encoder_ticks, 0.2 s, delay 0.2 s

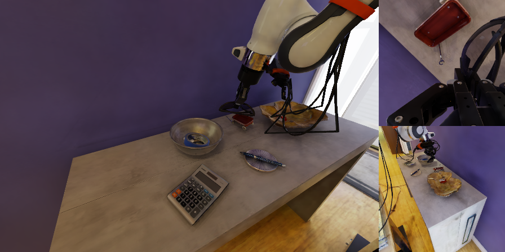R joints 45 33 -20 -116 -2 162 -11, 607 274 130, 30 -4 -95, -65 72 -24, 12. Camera 221 715 382, 74 -41 -53, -50 -86 -2
2563,2419,1824,728,2024,3892,1923,12

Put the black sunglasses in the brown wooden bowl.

2503,2313,1771,536,2011,3985,1885,0
